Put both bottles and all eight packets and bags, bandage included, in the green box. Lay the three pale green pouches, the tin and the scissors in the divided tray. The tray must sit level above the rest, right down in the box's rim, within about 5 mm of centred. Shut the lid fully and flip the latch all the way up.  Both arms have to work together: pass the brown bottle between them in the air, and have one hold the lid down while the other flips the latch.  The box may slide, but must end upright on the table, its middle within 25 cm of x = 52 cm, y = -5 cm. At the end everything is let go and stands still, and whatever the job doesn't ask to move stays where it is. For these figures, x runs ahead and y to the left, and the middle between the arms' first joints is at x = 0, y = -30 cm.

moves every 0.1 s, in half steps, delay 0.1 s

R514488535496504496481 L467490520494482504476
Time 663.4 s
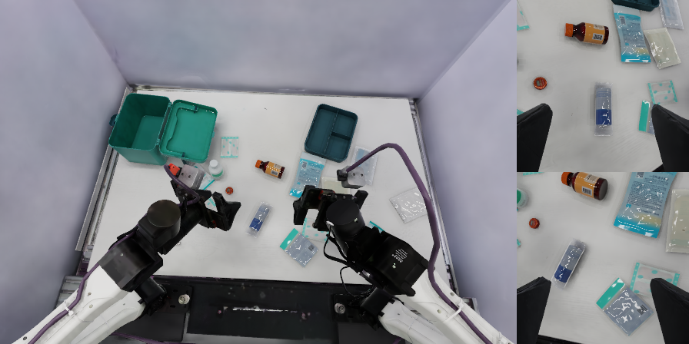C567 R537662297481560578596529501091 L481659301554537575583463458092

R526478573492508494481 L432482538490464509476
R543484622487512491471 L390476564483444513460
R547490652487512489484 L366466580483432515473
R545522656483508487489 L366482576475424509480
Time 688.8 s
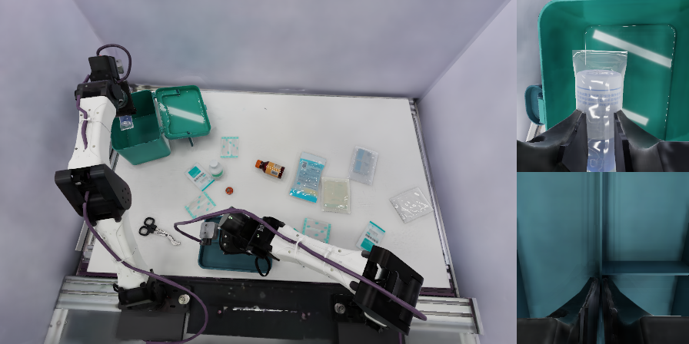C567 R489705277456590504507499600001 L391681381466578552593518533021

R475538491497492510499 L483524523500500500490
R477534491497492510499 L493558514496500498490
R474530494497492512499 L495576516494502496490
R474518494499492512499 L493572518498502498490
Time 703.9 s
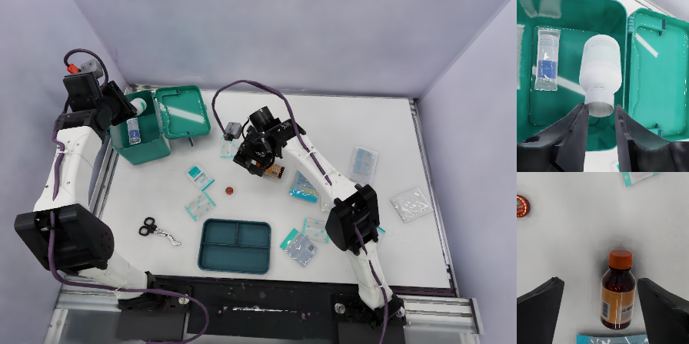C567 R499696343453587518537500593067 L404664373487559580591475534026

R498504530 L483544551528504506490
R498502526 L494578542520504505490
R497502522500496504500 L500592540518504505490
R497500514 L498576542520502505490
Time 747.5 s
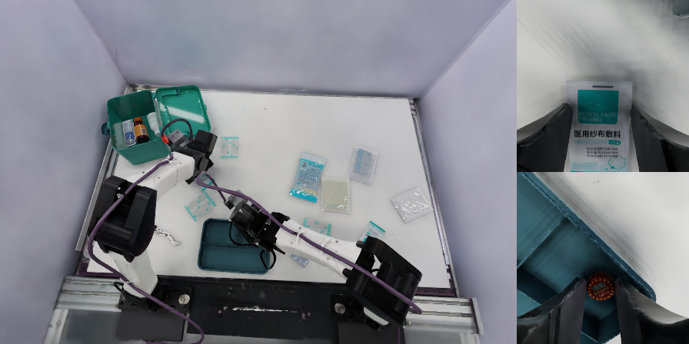C567 R499713288474592531575499566031 L445714343459581541571501570055

R500498500 L489326513502502500490
R500466500 L486284527512502497490
R500434500 L480266527514502497490
R520398501500492500522 L453286527508506500490
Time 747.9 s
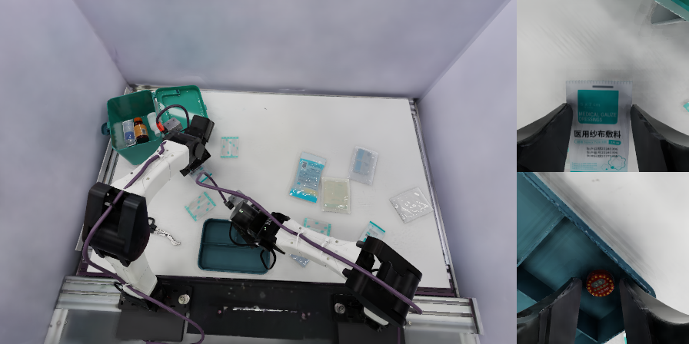C567 R500713288475592530575498566034 L445696345460583539573502569054

R534364504500486504522 L432312530502510502490
R582384503500470502537 L397364548498522502490
R622422497496454498522 L375406563496532504490
R654476487494434492516 L366456580494542504490
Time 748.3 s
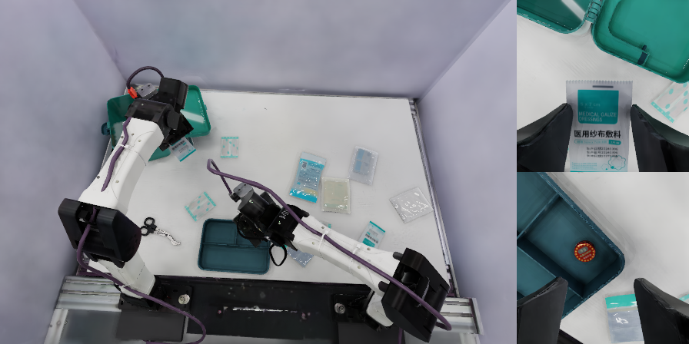C567 R506696290471590532573499569068 L435670353463581545575498566054

R667518474489418487500 L369478592494548502490
R657536471489410487500 L383484599500550500490
R639538472490406493500 L392478604508550500490
R611538476492420498500 L411486589510542501490
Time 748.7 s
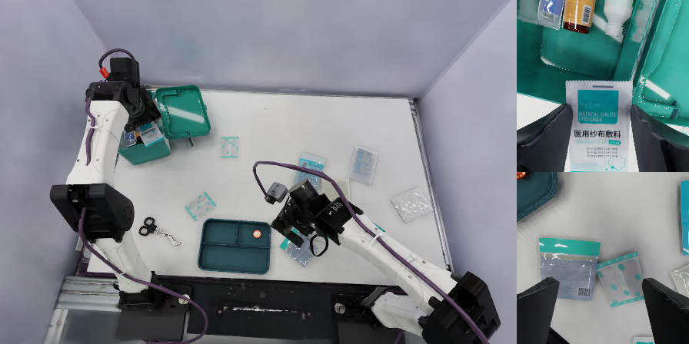C567 R534696291470593521553498585076 L412673366470585544585502553054

R591542475494434502500 L426494576510532501490
R557538477494450504500 L447496557510524501490
R535530478496460506500 L459492546510518501490
R511518483496468506500 L479512525510512501490
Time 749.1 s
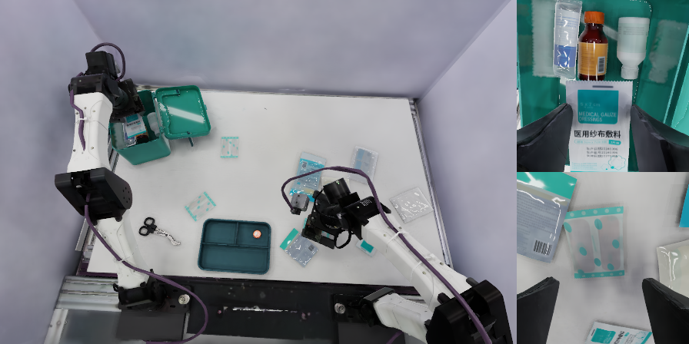C567 R551703290469594512532499595076 L399679376477585547591502541054

R501512486496476508500 L493532512514508501490
R493506488496482508500 L500556502514504501490
R491504488496488508500 L501542510524502503490
R489502489496490508500 L496500534538500506490
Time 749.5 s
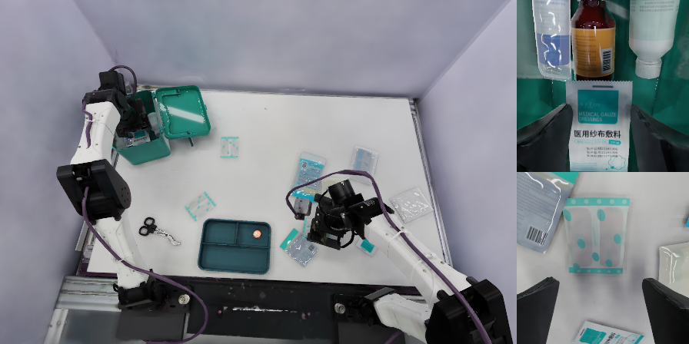C567 R553704289468594509524499597076 L399699371482591537593504536054

R489502489496492506500 L496482538540498506490
R487500491496492508500 L498490530532498504490
R487500491496492508500 L499506524526498502490
R489500491496494506500 L501514518520498501490
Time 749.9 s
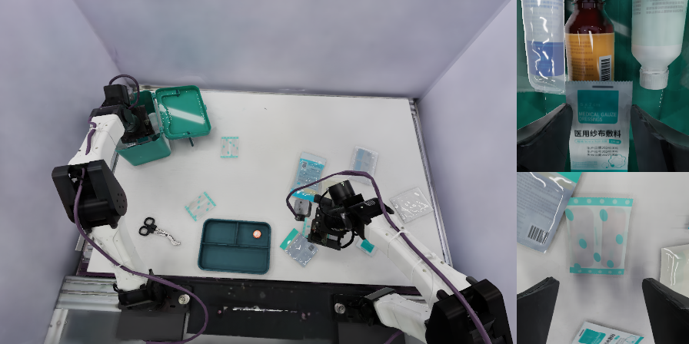C567 R553705289467594508522499598076 L399703371480586546593502536054

R494500492496496504500 L501526512514498501490
R496500494 L501532510508498500490
R498500496 L502540504
L504544496
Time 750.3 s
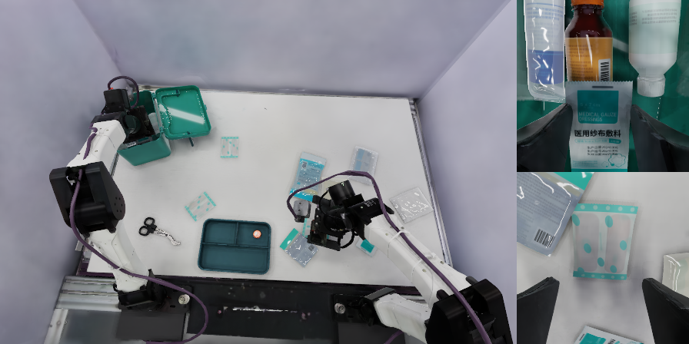C567 R552705288464593507520501598076 L399703373479582553593501536054

L505550490
L505550486494498496490
L507548484492498496490
L507548482490498495490
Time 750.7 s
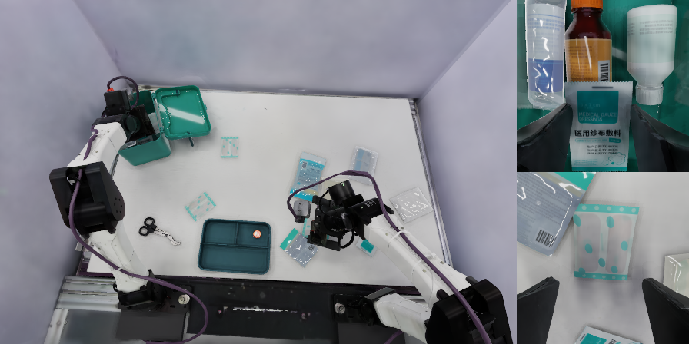C567 R552705288464593506520501598076 L399703374478579557593500536054

L509548479488498495490
L509548477486498495490
L509548477486498495490
L509548477486498495490
L509548477486498495490
R502508504500504500500 L509548477486498495514
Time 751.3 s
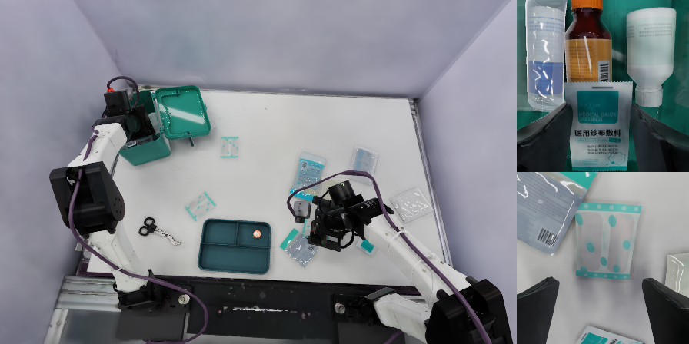C567 R552705288464593506520502598076 L399703375477579558593500536054

R502518504500506500500 L509548477486498495509
R502526506502510500500 L509548477486498495507
R502534506502512500500 L506514492
R502536506502512500500 L497438524508498500500
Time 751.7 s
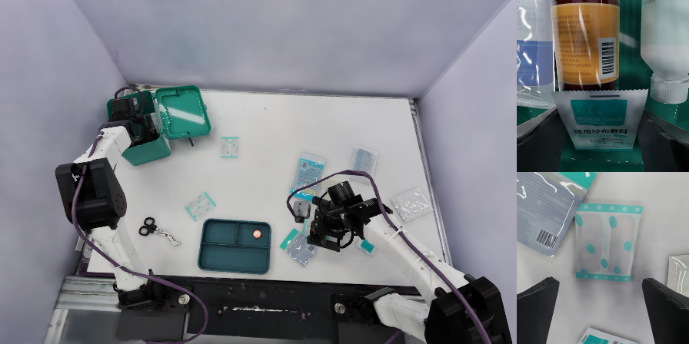C567 R552706287464593505521502598076 L399713370479585549593502536063

R501536510504508500500 L492394539510498499500
R501534512504506500500 L487344551512498499500
R503532512506506500500 L483316557512498501500
R503526512506504500500 L498316536506500500504
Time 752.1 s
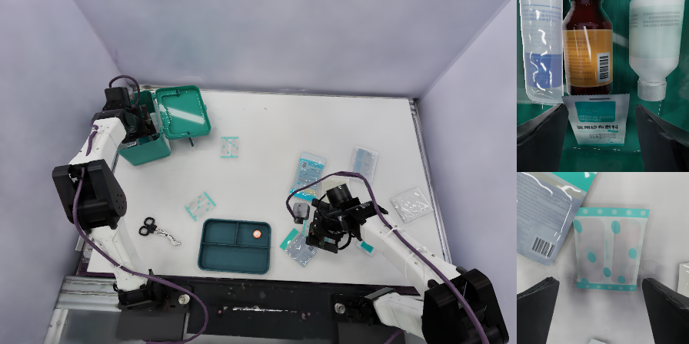C567 R552711287464593505523504597076 L398695377479582554593501536063

R503524510506504500500 L517334511
R503520512506504500500 L573388478492508498523
R503520510504504500500 L626432455490512499521
R502516508504504498495 L673476440490522499516
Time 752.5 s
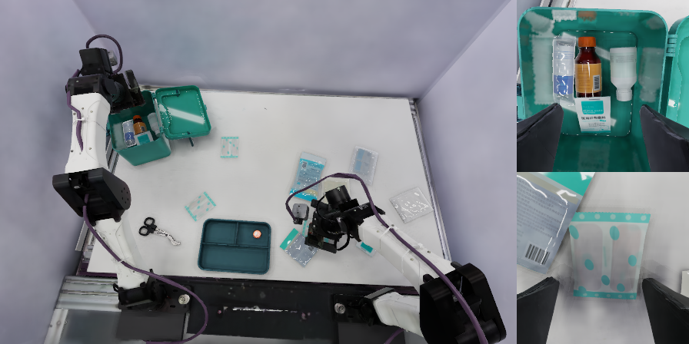C567 R552714287464593506523503597076 L403675380480581555594500534085

R504512508504504498495 L687466451504526502500
R504508506504504498495 L676444466520526503500
R504508504504504498491 L661430485532522502500
R504508504502504498495 L654434497538518500500
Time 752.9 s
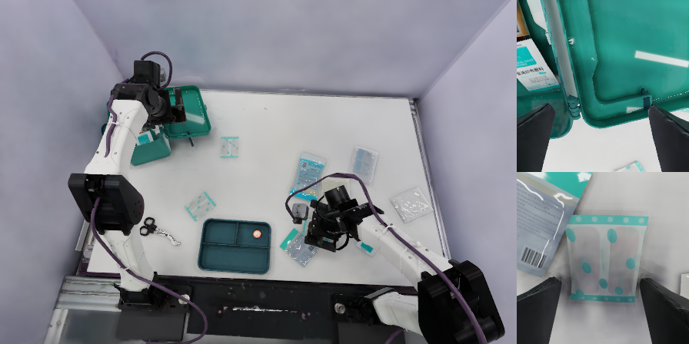C567 R552714288464593506523502597071 L432680370490587549599502517087

R504508504502504498491 L658446501536518500500
R504506504502504498491 L654476499534518498500
R504504502502502500495 L650494501534518498500
R502504502502502500491 L613518506530510496500
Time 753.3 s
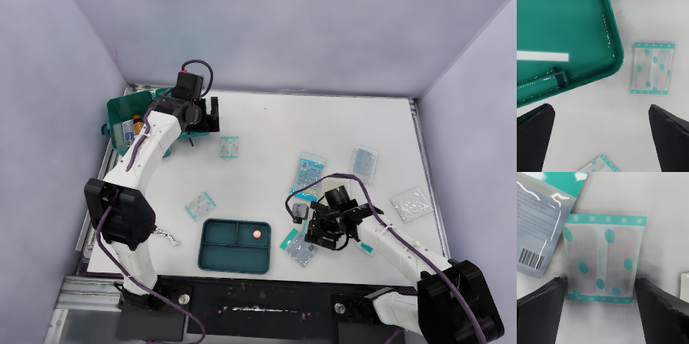C567 R552714288464593507525502597062 L459681365498583555600502501087

R502504502502500500495 L581528517530500494500
R504504502502500500495 L546526531530494494500
R502504502502500500495 L526528537528490494500
R502504502502500500506 L518524539526490495500
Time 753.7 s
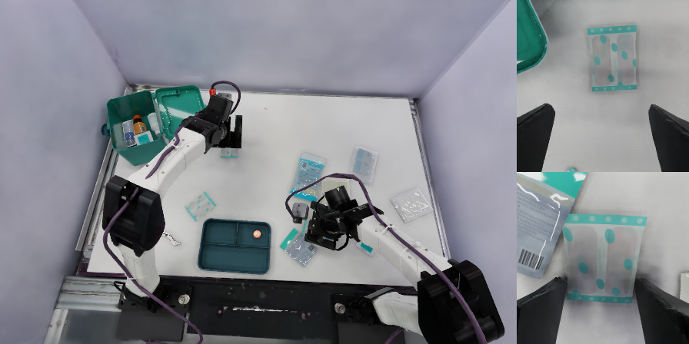C567 R552714288464593507525502597062 L472693361501582558600503495087

R502504502 L516526537522492495500
R504504502 L518526533520494495500
R504504500 L518524529516494495500
R502504500 L516514527516494495500
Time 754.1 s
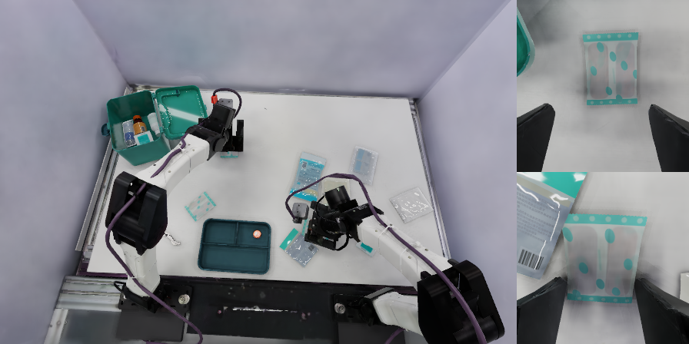C567 R552714288464593508525502597062 L473700362500580560600502497087

R502504502 L516506527516494495500
R504504502 L513502525516494497500
R504504500 L511502523514496497500
R504504500 L509496522514496497500
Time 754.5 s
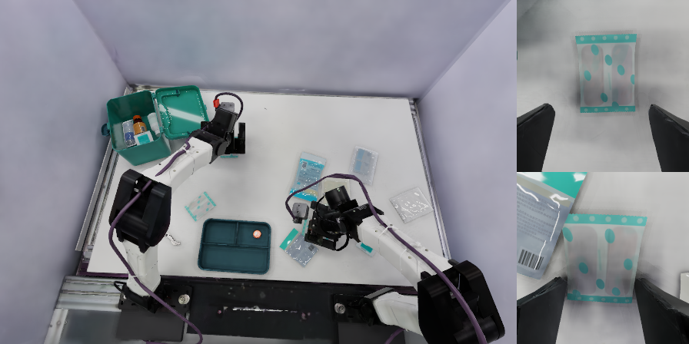C567 R552714288464593508525502597062 L474704363500579562600502497087

R502504500 L507492520512496497500
R504504500 L505486520512496497500
R504504500 L507484522512496497500
R502504502 L505484522512496497500
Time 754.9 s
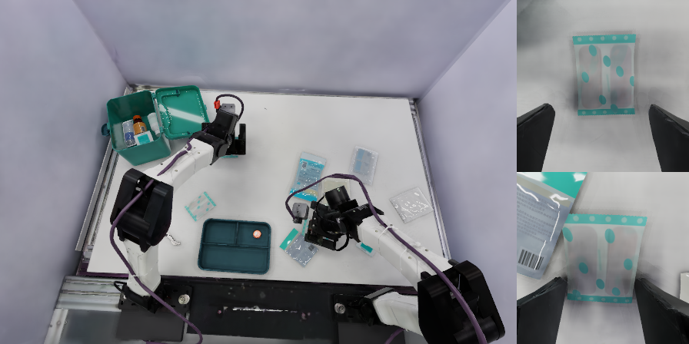C567 R552714288464593508525502597062 L475705363501579562600501497087

R504504502 L505484520512496497500
R504504502 L505486518510496497500
R504504502 L505488514508496500500
R502504502 L502492508
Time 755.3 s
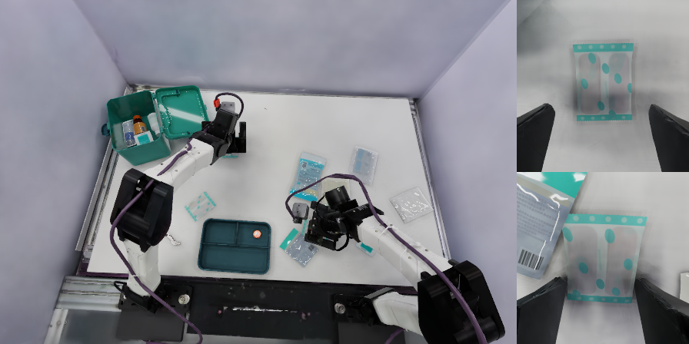C567 R552714288464593508525502597062 L475704365500576565600501499087

R504504502 L502496504
R502504502 L500496502
R504504500
R504504502
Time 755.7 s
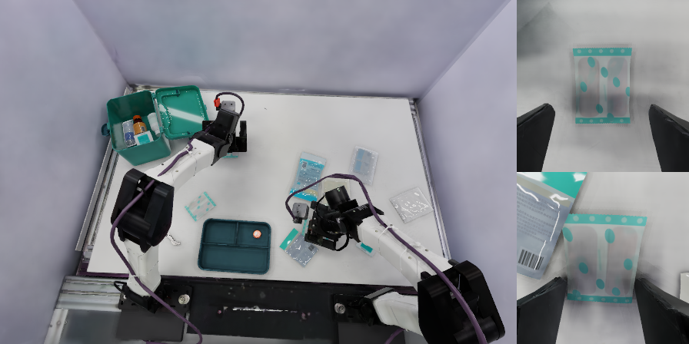C567 R552714288464593508525502597062 L475704365500575566600501500087

R502504502
R504504500 L500508500
R504504502 L502516500
R502504502 L502526498
R502504502 L504532496
R504504500 L502538494
R504504502 L502540492
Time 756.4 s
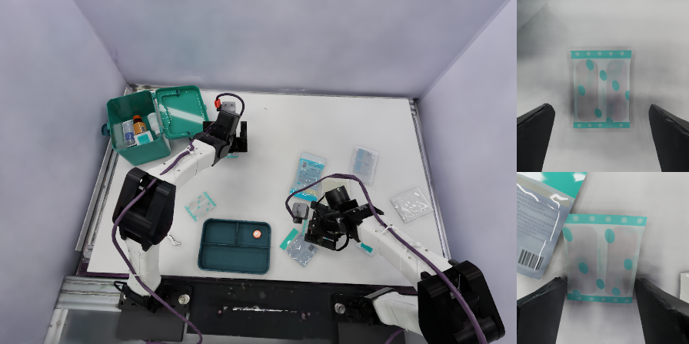C567 R552714288464593508525502597062 L476706366500575566600501500087

R504504502 L500538494
R502504500 L500534494
R504504500 L500528496
R504504500 L500526494
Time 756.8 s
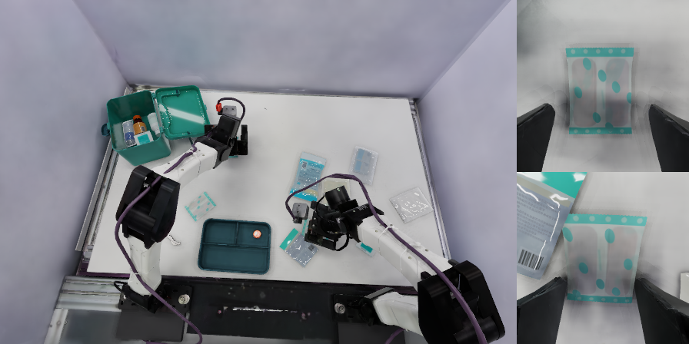C567 R552714288464593508525502597062 L476710365500575566600501500087

R504504500 L500526494
R504504500 L500526492
R502504502 L500522492498502500495
R502504502 L498518492498502500495
